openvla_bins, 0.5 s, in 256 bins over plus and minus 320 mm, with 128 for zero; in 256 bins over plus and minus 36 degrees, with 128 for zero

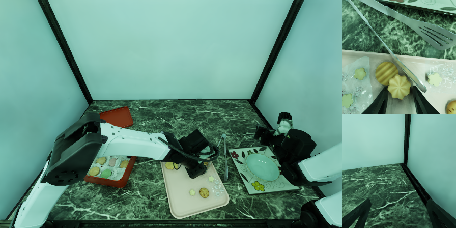R 440 61 628, 24 -51 83, 97 17 -18, 94. L 123 228 599, 51 52 68, 34 61 -72, 45. Camera 580, -1 -76 -65

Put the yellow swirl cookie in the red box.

128 128 128 128 128 128 255 128 128 128 128 128 128 118
